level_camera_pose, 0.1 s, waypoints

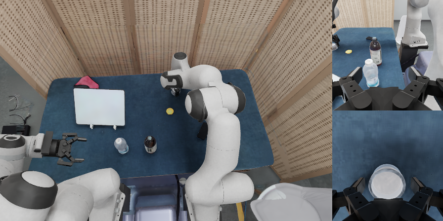R 91 1122 738, 0 100 -1, 6 -1 -100, 85. L -353 889 255, 91 42 6, 7 0 -100, 85. Camera 1149, 2 89 46, 100 -2 0
R523781435500600499506499400085 L412722314591542506507500400085

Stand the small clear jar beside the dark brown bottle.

R523782435500600499506499400085 L412722314591542505506499400085
